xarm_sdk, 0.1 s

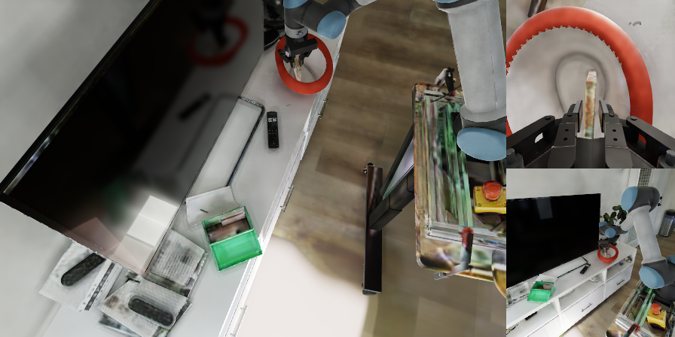R 551 -309 299, -11 -7 -99, 94 31 -12, 21. Camera 644 595 1215, 4 -45 -89, -100 -6 -2
arm.set_servo_cartesian([551.0, -309.1, 298.5, -172.9, 1.9, 108.3])
arm.set_gripper_position(209)

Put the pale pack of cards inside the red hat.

arm.set_servo_cartesian([551.9, -310.1, 300.7, -172.9, 1.9, 108.3])
arm.set_gripper_position(296)
